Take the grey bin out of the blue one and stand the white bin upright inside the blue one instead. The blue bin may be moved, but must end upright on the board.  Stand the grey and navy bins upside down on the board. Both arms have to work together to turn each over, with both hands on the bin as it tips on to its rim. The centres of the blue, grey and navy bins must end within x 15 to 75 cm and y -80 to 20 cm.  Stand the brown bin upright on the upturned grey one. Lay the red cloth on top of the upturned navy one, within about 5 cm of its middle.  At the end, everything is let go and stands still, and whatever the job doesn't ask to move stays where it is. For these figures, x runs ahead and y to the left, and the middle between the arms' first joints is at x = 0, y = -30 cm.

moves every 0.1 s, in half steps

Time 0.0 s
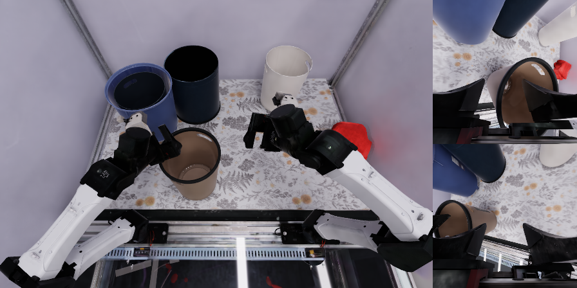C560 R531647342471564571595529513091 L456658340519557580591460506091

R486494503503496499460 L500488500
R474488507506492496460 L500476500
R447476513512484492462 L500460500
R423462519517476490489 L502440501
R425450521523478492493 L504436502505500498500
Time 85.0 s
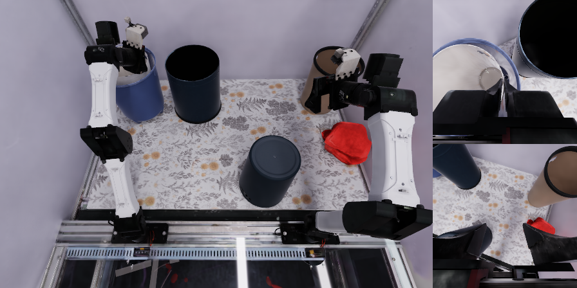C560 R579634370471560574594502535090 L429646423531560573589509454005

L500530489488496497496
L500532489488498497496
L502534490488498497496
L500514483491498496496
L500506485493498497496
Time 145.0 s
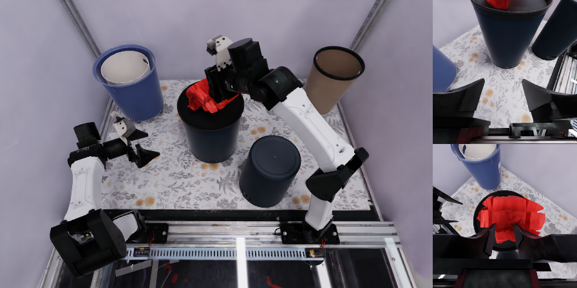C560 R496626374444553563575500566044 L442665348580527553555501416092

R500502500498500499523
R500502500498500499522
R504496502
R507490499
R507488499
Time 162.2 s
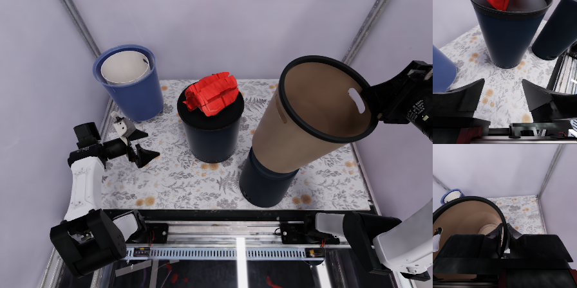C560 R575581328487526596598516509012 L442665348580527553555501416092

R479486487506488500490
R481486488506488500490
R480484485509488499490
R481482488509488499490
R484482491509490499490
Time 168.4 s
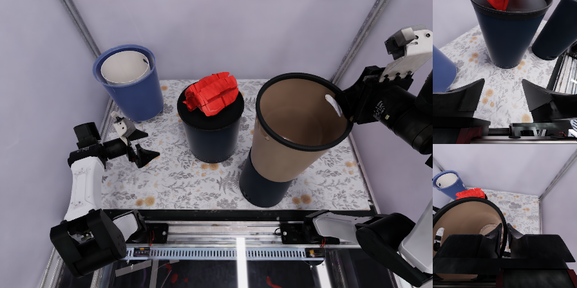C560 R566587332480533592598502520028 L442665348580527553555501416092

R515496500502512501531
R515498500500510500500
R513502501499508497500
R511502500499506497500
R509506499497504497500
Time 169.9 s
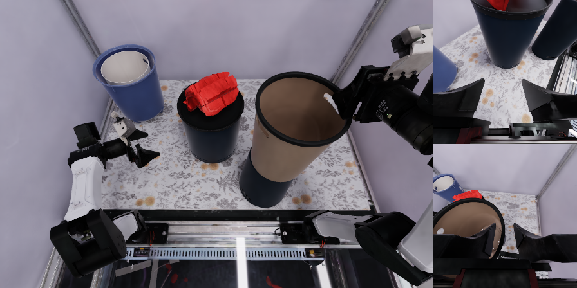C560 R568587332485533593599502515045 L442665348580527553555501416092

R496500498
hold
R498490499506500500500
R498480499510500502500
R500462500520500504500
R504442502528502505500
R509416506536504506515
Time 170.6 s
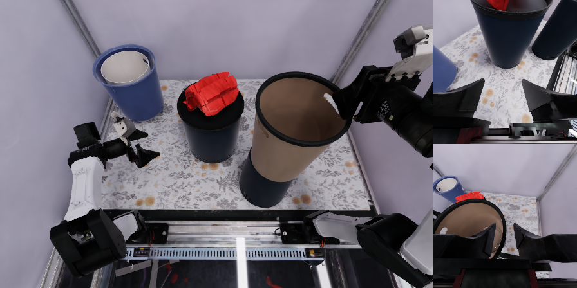C560 R567585332483530594598502517045 L442665348580527553555501416092

R512396507543506507515
R524412516536510506511
R533440524525512502500
R540474529511512500500
R531488525505506498500
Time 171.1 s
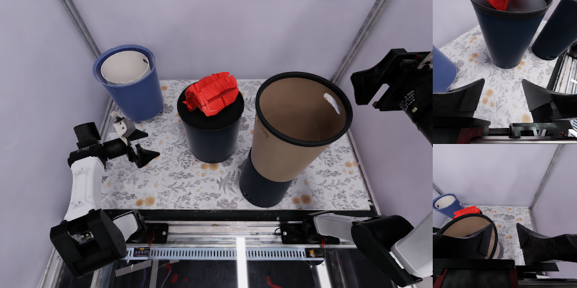C560 R574574333492514599600502508059 L442665348580527553555501416092

R520498525501498498500
R516502524501494498500
R523510524497492497500
R526516526497492497500
R528522520495488496500
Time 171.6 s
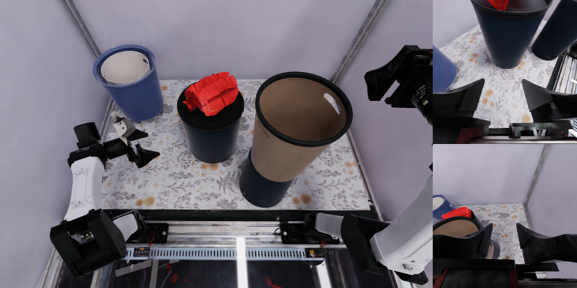C560 R584577336500518598600502500059 L442665348580527553555501416092

R528532520493486495500
R528538516493484495500
R521538511496482494500
R515532506499482493500
R501510503503482493500
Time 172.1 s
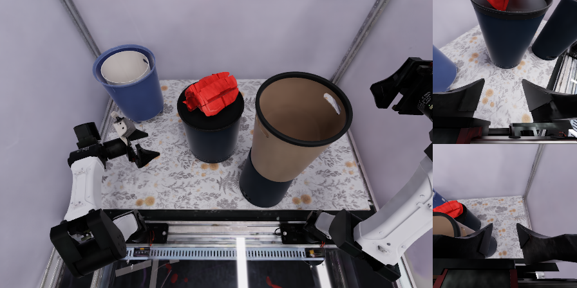C560 R594588339499528596600505499059 L442665348580527553555501416092

R501504503506484491500
R501504503506486491500
R509512506502490494500
R509512504502492494500
R507508505502492494500
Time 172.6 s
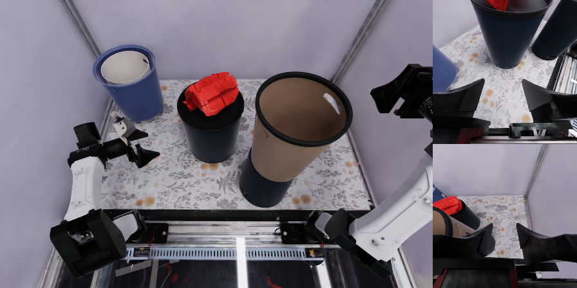C560 R596592339495529595600504504059 L442665348580527553555501416092

R503504503502494494500
R503502503504494495500
R504504502504494495500
R508508501502494496500
R504502502502496496500
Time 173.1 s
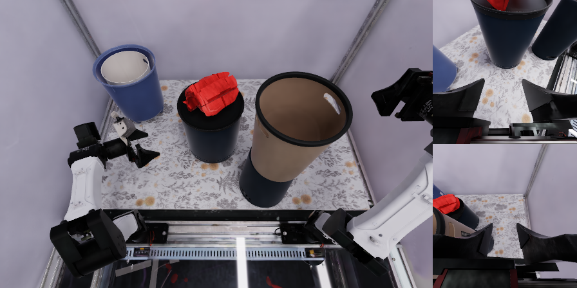C560 R598594339494530595600504505059 L442665348580527553555501416092

R499498502503494497500
R497498503503494497500
R497498503
R497498503
R497496503
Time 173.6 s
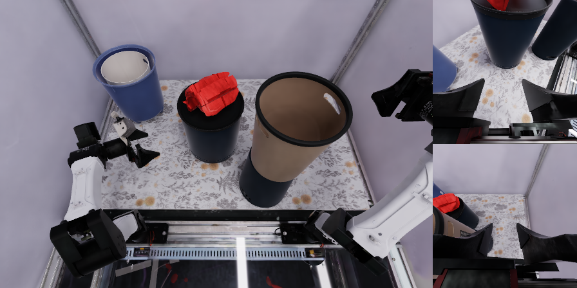C560 R598595339493530595600503507059 L442665348580527553555501416092

R497496501
R497496501
R498496499
hold
hold
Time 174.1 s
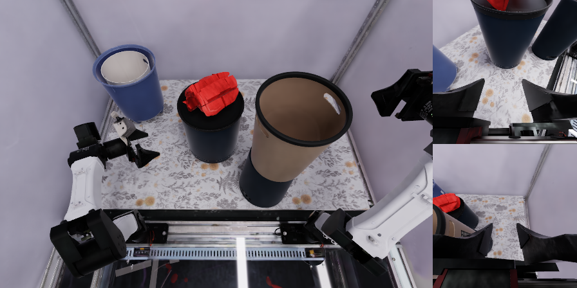C560 R598594339492528596600501508059 L442665348580527553555501416092

hold
hold
hold
hold
hold
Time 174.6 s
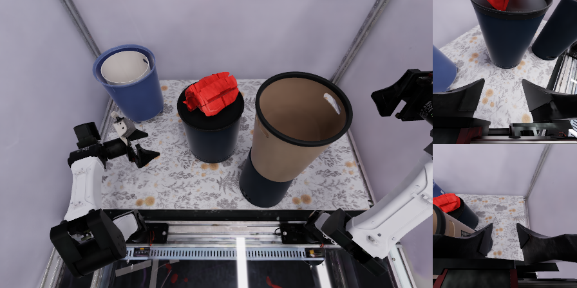C560 R598594339492528596600501508059 L442665348580527553555501416092

hold
hold
hold
hold
hold
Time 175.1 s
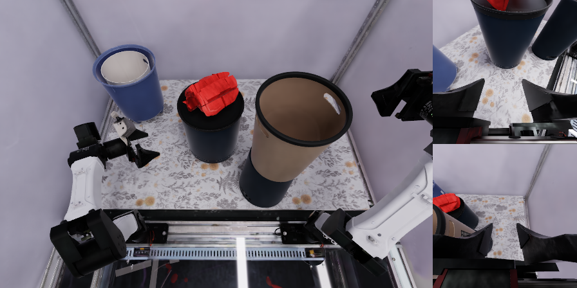C560 R598594339492528596600501508059 L442665348580527553555501416092

hold
hold
hold
hold
hold
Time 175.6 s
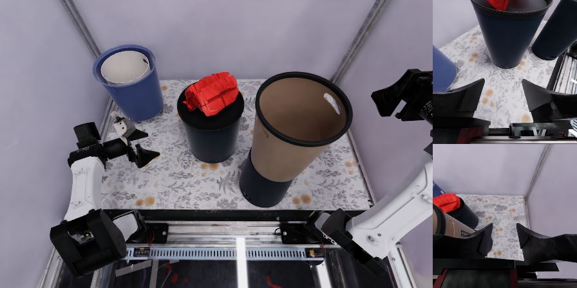C560 R598594339492528596600501508059 L442665348580527553555501416092

done
